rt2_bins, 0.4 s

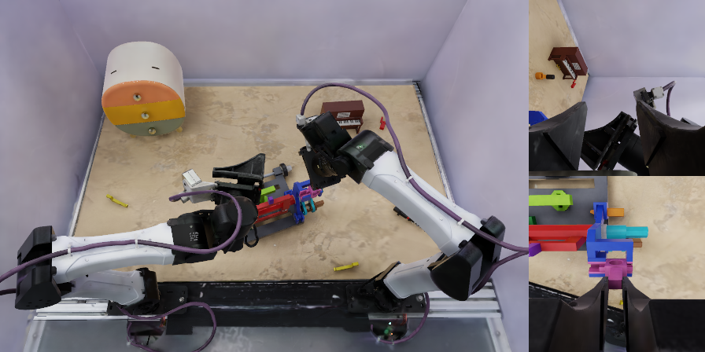R 244 -119 212, 43 17 -88, 35 -94 -1, 14. L 232 24 302, 99 -9 -14, 13 -10 99, 52. Camera -162 13 966, 49 -1 -87, -1 -100 0

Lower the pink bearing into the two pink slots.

0 128 129 120 128 128 128 255 128 128 128 128 128 128 105
